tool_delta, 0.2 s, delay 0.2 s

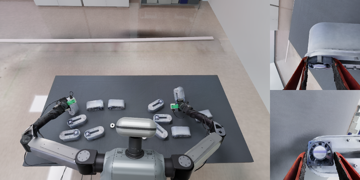R 423 1212 694, -3 72 69, -17 -69 71, 38. L -553 1149 655, -18 70 69, 35 70 -62, 39. Camera 1303, 2 82 57, 100 -2 0

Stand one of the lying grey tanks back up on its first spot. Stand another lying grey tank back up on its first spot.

R512500490496500536462 L521500495494498535461
